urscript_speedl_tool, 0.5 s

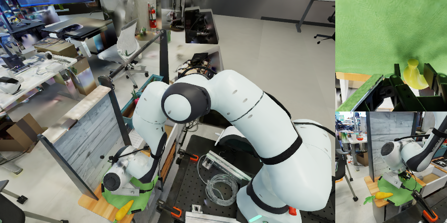R -195 884 468, 4 80 60, -100 0 5, 37. Camera 911, 0 69 72, 100 0 0

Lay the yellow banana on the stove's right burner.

speedl(in_tool([0.004, 0.000, 0.003, 0.00, 0.00, 0.00]), a=5)
rq_move(143)
